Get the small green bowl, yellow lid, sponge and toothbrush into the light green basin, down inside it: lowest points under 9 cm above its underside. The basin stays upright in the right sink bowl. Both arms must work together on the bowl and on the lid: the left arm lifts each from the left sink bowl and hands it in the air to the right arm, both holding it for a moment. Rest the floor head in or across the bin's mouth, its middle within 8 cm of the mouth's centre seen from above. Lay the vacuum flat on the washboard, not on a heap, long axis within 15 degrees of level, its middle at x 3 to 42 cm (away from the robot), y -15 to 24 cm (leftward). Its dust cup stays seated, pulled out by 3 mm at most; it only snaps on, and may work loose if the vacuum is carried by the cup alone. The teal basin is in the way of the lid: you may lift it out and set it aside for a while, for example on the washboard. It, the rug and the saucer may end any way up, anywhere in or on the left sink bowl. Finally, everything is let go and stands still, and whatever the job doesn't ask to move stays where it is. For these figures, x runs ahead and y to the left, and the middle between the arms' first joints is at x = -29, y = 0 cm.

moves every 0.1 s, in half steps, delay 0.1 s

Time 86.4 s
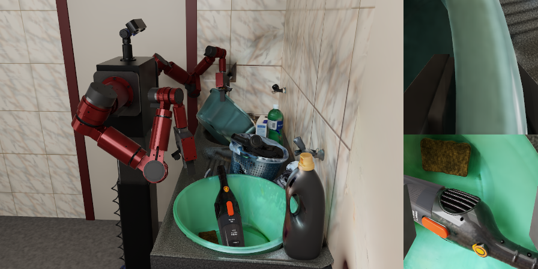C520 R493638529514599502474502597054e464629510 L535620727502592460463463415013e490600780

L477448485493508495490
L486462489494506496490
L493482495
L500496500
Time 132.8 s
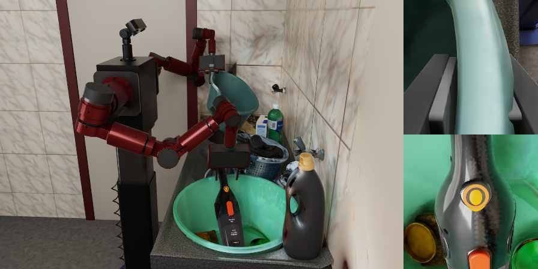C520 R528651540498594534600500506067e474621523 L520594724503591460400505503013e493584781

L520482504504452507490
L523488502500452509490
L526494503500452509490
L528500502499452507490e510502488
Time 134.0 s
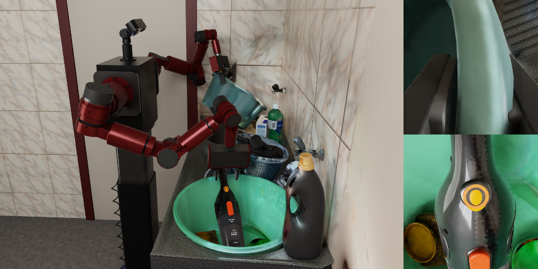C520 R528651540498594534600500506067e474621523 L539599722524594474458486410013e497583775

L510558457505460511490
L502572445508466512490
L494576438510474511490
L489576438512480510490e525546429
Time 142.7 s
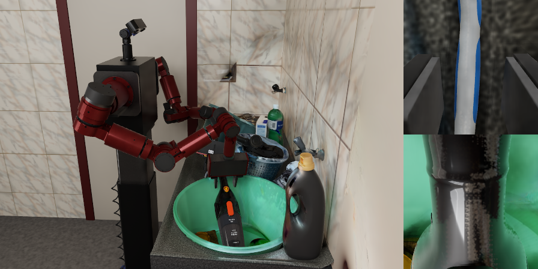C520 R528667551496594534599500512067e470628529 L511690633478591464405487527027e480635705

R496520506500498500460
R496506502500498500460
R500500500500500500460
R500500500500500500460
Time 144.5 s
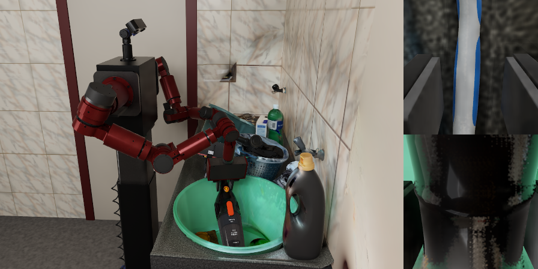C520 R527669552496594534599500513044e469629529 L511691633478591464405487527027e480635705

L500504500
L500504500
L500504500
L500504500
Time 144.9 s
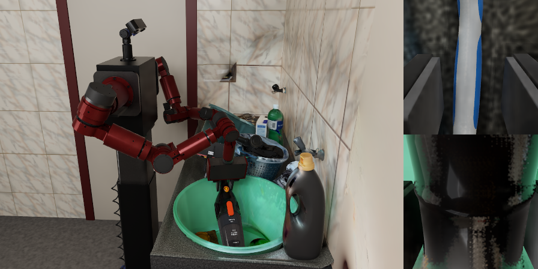C520 R527669552496594534599500513044e469629529 L511691633478591464405487527027e480635705

L501504502
L501504502
L500504500
L500500500
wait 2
L500498500
L499496503
hold
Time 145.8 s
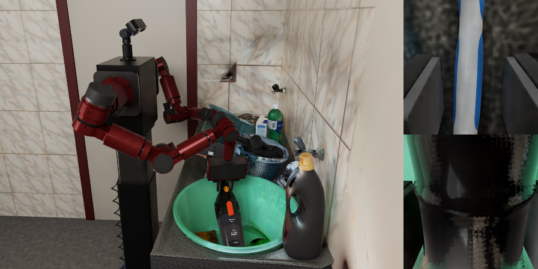C520 R527669552496594534599500513044e469629529 L511692633478591464405487527027e480635705

L500498500
hold
L500498500500500500472
L500498500500500500472
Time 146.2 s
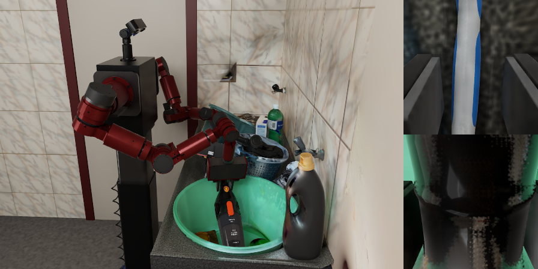C520 R527669552496594534599500513044e469629529 L511691633478591464405487527011e480635705

L500500500500500500489
L500500500500500500490
L500498500500500500490
L500500500500500500490
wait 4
R501490502493500499490 L505484502
R500482504483498497490 L508468503
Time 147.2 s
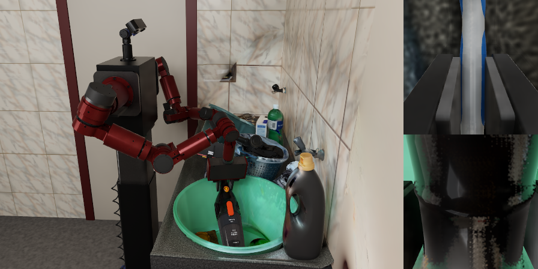C520 R527669552496595532599500513044e469628531 L512690633477591465405487527010e481634705

R500468509470498495490 L516436505
R500456513461496493460 L521410507
R500452518458492492461 L528396506
R499452516458492492465 L531388509
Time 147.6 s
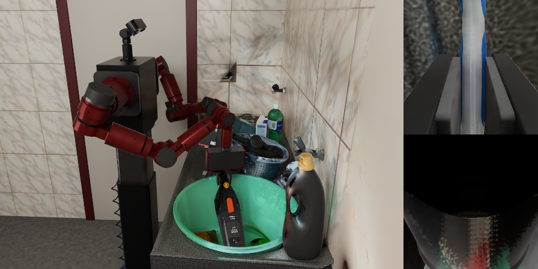C520 R527661554499600504599500516036e471625537 L515673636477591465405486527010e485629704

R497452513463484489465 L536386518
R492454511467474487465 L538388526501498497490
R487456506471464486490 L544398543506496495490
R484458504475456486490 L547406555508496494490
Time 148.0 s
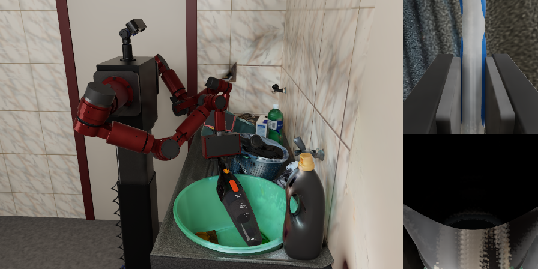C520 R525651556511597479594497535036e471623542 L523650642478592467404487526010e494617704

R480462501480450487490 L552418568508494494490e543444532
R478466500483446488490 L555428580510494493490e540446540
R477468498487444488490 L557442592513494491490
R478470495491444491490 L554450594513492491490
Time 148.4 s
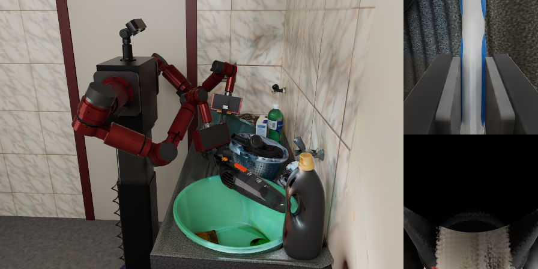C520 R520643556530592475571496570036e469626539 L534634659484595474403489521010e502606711

R481470498492444488490e486518476 L553456598513492491490
R485466501492444488490e488516477 L554460600513494491490
R487464506494444487490 L554460600514492493490
R494458505495444485490 L553460601516492492490
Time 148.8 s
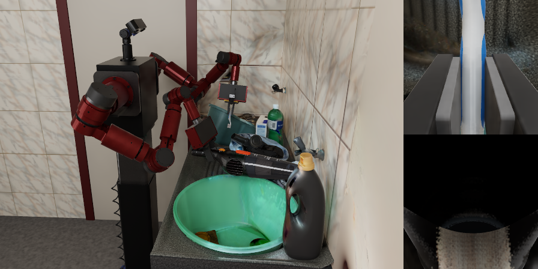C520 R516635556546588487533496594036e468628533 L545625681490598484401493515010e507597720

R503452510495444485490 L553460601515492490490
R510446515497446481490 L553460601513492491490
R517440521501446479490e507492483 L550462596514492493490
R524436526503446479490e508492494 L545464590514492493490
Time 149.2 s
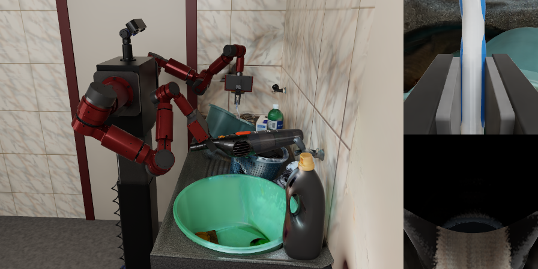C520 R518624560558581508489498599036e469627526 L556618702497600495400497510010e510586729

R518440536504446480490 L531472563509496496490
R509446536505446482490 L520482539505498497490
R495458536504444487490 L510492520e501496497
R483470538504444489490e503502510 L503498505e500506491
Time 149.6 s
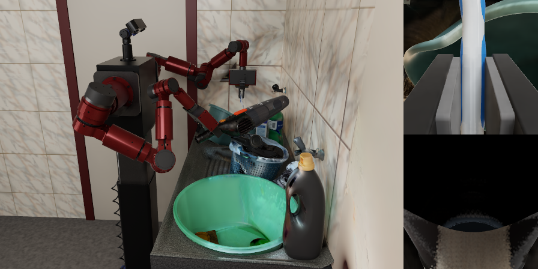C520 R519613569558573538447498585036e470626524 L561613712500600500400500507010e510580733

R470484542503442492490e499508521
R455494549503440496490
R450514547500444500490
R448530548496444502490
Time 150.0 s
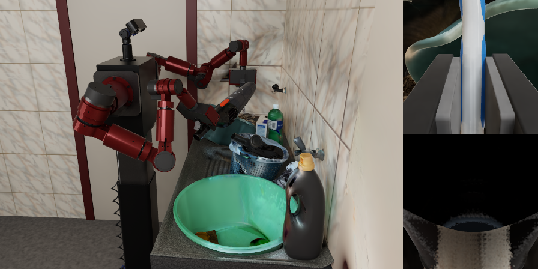C520 R510613578538571560415500553036e469627526 L561613712500600500400500507010e510580732

R458564546490454507490
R471590541484466508490
R486610534478480509490e465536524
R498618528478490509490e462536523
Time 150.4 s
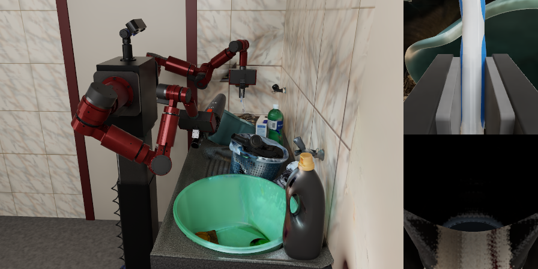C520 R504631587518579558404500528036e464633528 L561613712500600500400500507010e510580732

R503622523478496509490
R507624519475502508490 Le499508489
R508614516475500508490 Le499508489
R507606514478500509490 L498500496
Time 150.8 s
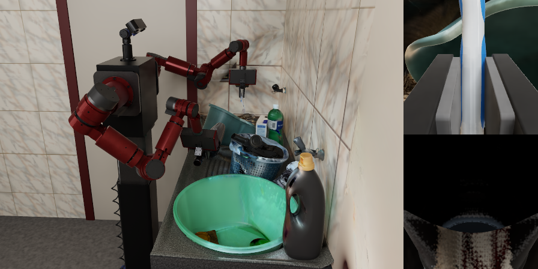C520 R506656591512589543404500527036e458638531 L561613712500600500400500507010e510581731

R505576511485502505490
R501548506490500503490
R500522504
R499504503
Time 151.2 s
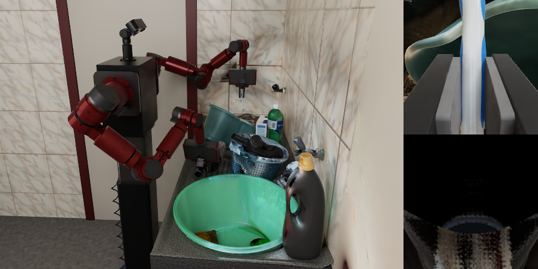C520 R507668593510593536404499528036e456639533 L561613712500600500400500507010e510581731

hold
hold
hold
R502518499498502501490
R504536498494504501490
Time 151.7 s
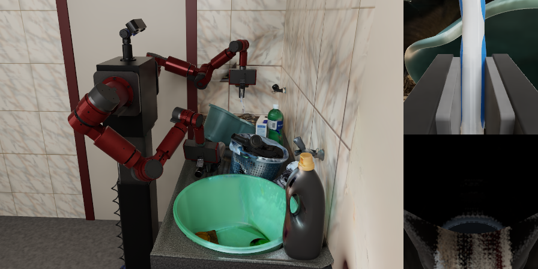C520 R507669593510593535404500528036e456640533 L561613712500600500400500507010e510581731

R501542497492504502490
R501540497495504503490
R499522498498502501525
R499506498500500500525
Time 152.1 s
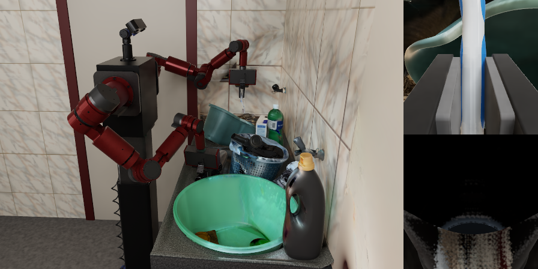C520 R508677593510594531405500531042e454641533 L561613712500600500400500507010e510581731

R500500500500500500518
hold
hold
hold
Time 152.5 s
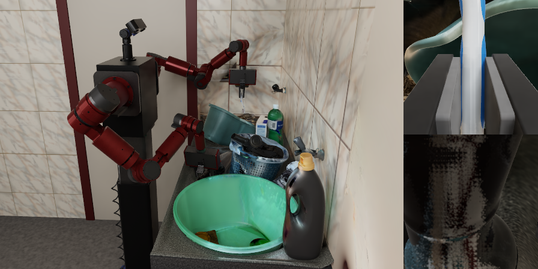C520 R508677593510594532405500531060e454641533 L561613712500600500400500507010e510581731

hold
hold
hold
hold
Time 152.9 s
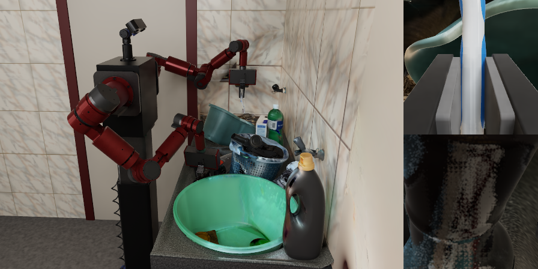C520 R508677592510594532405500531060e455640534 L561613712500600500400500507010e510582730

R498482496 L493504486497500499490
R497464495 L485508474
R499436498 L468518449494500501490
R496414502502496499500 L455524428489500501490
R501402524504486498500 L446530415487500502490
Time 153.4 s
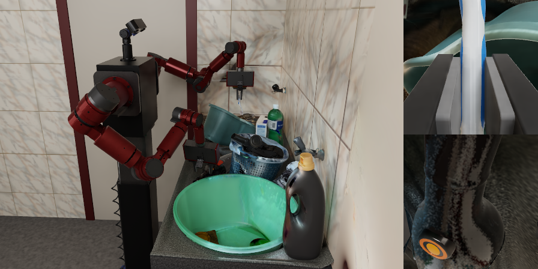C520 R506664591509595531404499530060e460636536 L554616702500600495400500507010e509589726

R504396543505480497500 L440532407487500502490
R503396552505476497493 L440534402487502502490
R503400556505474497493 L440534402487502502490
R505426542504482496500 L439536405487502502490
